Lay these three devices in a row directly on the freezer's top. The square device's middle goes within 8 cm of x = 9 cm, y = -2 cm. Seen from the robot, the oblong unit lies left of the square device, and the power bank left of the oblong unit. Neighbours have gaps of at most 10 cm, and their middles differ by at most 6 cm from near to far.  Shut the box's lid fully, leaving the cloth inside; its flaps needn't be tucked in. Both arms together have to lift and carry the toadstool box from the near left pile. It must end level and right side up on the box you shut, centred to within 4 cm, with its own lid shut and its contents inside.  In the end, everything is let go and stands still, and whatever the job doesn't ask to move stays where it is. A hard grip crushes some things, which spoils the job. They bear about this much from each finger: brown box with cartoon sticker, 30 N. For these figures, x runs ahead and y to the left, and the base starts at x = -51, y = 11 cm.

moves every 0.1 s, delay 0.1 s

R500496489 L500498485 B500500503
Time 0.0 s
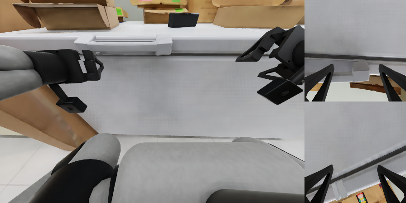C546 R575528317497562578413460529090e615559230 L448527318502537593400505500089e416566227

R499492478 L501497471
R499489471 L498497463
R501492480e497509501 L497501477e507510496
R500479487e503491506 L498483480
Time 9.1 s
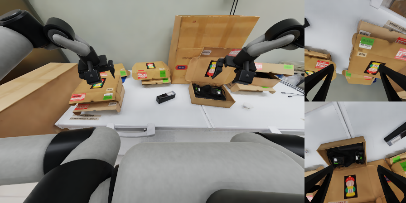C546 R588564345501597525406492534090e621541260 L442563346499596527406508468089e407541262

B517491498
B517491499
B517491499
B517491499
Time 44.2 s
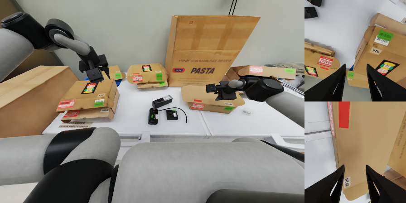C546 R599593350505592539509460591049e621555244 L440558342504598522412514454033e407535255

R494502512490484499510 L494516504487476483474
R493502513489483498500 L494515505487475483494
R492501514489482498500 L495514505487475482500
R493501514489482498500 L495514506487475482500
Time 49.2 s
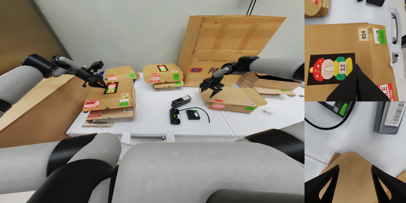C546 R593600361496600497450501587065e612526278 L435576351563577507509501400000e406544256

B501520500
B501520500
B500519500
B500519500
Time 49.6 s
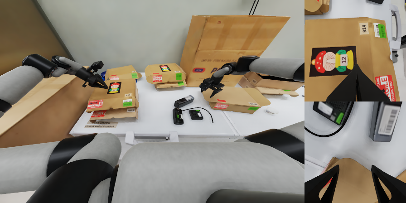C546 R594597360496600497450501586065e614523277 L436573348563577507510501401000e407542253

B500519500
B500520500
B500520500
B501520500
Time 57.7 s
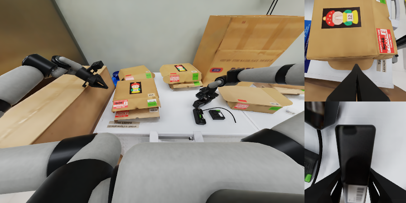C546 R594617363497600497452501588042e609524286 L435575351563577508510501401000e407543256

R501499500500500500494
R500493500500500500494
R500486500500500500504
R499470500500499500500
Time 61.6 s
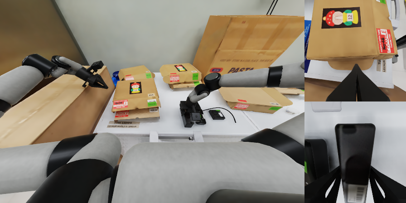C546 R555617333501600495400501503063e608523286 L435575351563577508510501401000e407543256

R500499499500500500517
R500499500500500500506
hold
hold
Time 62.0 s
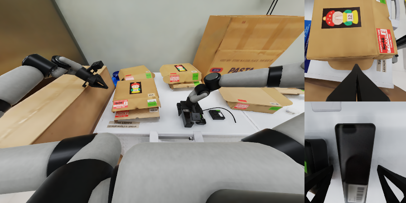C546 R555617333501600495400502503089e608522285 L435575351563577508510501401000e407543256

hold
R500492500
R500484501
R500465502
R500450501
R499439505499501501500 L500499501
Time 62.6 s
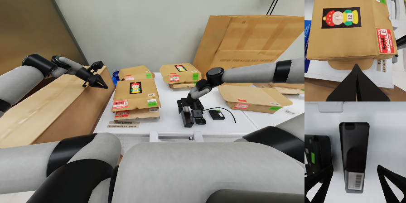C546 R554608334501600495400501502089e608518284 L435575351563577508510501401000e407543256

R499437506499503501500 L501500501
R490448513496511503500e489474498 L501500502
R481458518493518506500e482477507 L501500502
R475478520489524508500 L501500502
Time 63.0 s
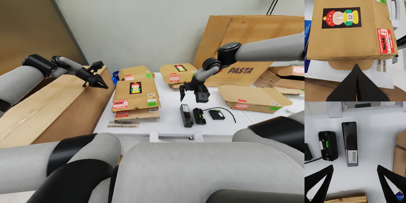C546 R551586337495600492401496512089e605507281 L435575351563577508511501401000e407543256

R471488521488526508500 L501500503
R471496523487528508500 L501500503
R471500522486528508500 L501500503
R471501522486528509500e489510517 L501500502
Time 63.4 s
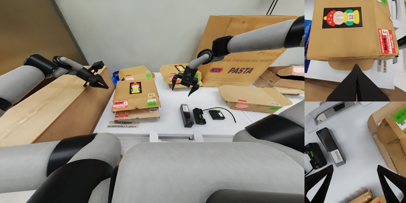C546 R538579346477596482413488548089e596503287 L435576352563577508511501401000e407543257

R471500522487528509500e494515515 L501500502
R468499520487527510500 L501500502
R469498522487527509500 L501500502500501500500
R469497521488525509500
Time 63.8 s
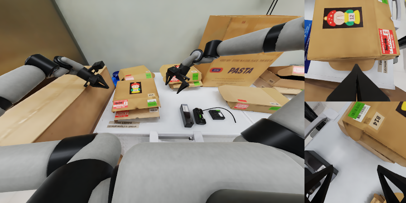C546 R527579356457588478441491580089e593507293 L436576352563577508511501401000e407542257

R471497520490523509500e496517511
R478499516492519507500e501519509 L501500501
R482500512493515506500
R491501510494511504500
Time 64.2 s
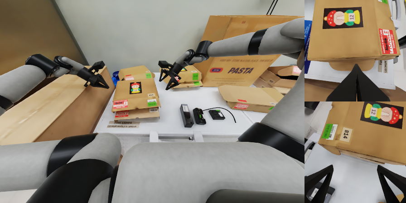C546 R516578362443580482466497594089e590511297 L436576353563577507510501401000e407542258

R492499507497507503500
R495500503498504502500e501507502
R497499501e503506501
hold
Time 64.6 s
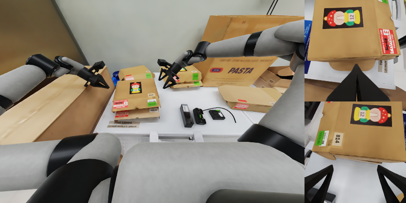C546 R513578365439577484475500597089e589513298 L436576353563577507510501401000e407542258

R502501501
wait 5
R500502500 L500502501
R500505500 L500505501
R499507500 L501507500
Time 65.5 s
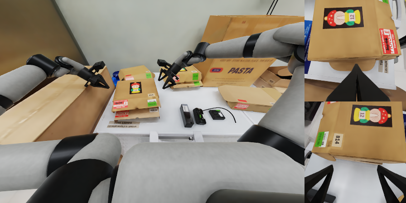C546 R513578365438577483475501597089e589514299 L436577353563577507510501401000e407541258

R499508500 L501507500
R499507501 L501507500
R499507500 L501507499
R498508500 L501507499
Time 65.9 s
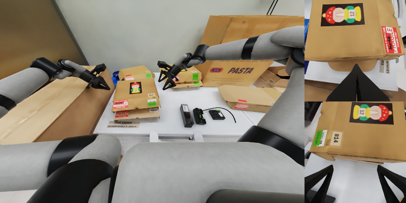C546 R513580365438577484476501597089e589515299 L436580353564577507510501401000e407542258

R498509500e501508502 L501507500
R498509499e501508502 L501507500
R498507499 L501507500
R498506500 L501506500
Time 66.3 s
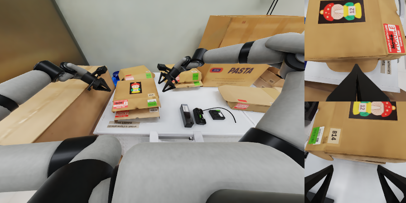C546 R513584365438577483476502597089e590518300 L436582353564577507510501401000e407542258

R497506500 L501507499
R498507500 L500507500
R498508499 L501507500
R498508500 L501507500
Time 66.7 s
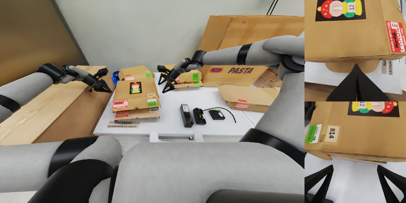C546 R513586365438577484477502597089e590519300 L436585353564577507510501401000e407543258

R497508500 L501506500
R497508500 L500507499
R498507500 L500507500
R498507500 L500507500
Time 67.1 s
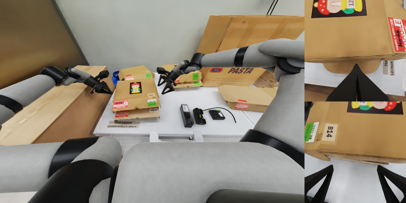C546 R512589365438577484476501597089e589520301 L437588353564577507510501401000e407543259

R498508500 L501506500
R499509500 L501506500
R499509500 L501506500
R500505500 L500504500
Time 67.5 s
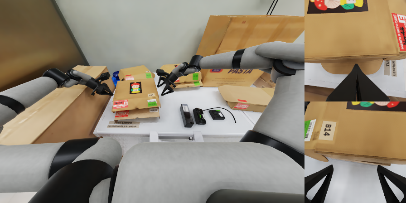C546 R512592365438576484476501597089e589522302 L437591354563577507510501401000e407543259

R500503500
hold
hold
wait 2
R497501499 L502499500
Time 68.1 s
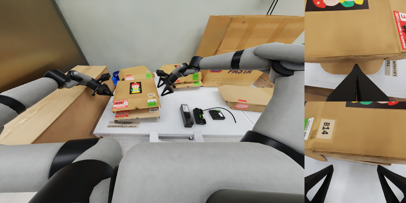C546 R512593365438577484476501597089e589522302 L437592354563577507510501401000e407543259

R494500499 L503499500
R492499499 L505499500
R491498498 L505499500
R491498498 L506499500
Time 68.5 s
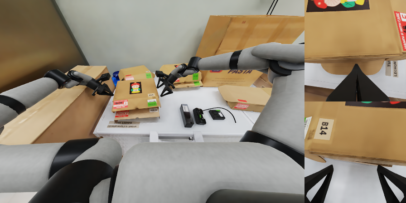C546 R510594365439577484476501597089e588522302 L437592354564577508510502401000e407543259

R490497498 L506499500
R489496498 L506500500
R489496498 L506499500
R487496497 L506499500
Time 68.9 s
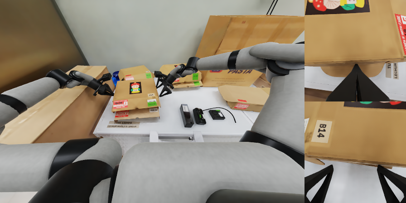C546 R509594365439578485476500597089e587522303 L439592354564577508510501401000e407543259

R487496497 L507499500
R486496496 L510498500
R485496494 L513498500
R484496493 L515498500
